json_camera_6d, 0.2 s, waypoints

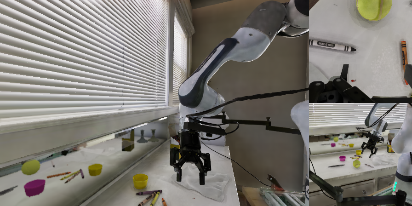R 118 259 488, -10 87 -49, -96 -22 -19, 80. Camera 330, 1 -100 -2
{"arm": {"position": [0.118, 0.259, 0.488], "rotation": [0.274, -0.447, -0.851, -0.956, -0.223, -0.191], "gripper": 0.080}}

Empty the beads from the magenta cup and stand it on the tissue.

{"arm": {"position": [0.045, 0.250, 0.441], "rotation": [-0.011, -0.651, -0.759, -0.961, -0.204, 0.189], "gripper": 0.080}}
